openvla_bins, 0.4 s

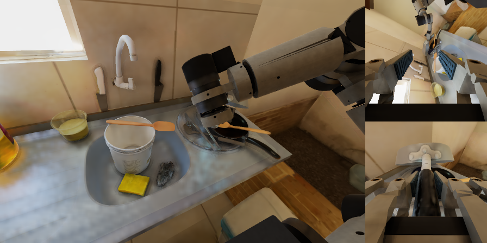R 141 -57 569, 25 -16 95, 93 32 -19, 26. L -372 -14 133, 77 -11 62, 1 99 17, 49. Base. Head -24 39. Camera 484, 8 -77 -63

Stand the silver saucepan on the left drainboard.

144 69 121 97 117 143 0 128 128 128 128 128 128 170 128 128 128 128 129
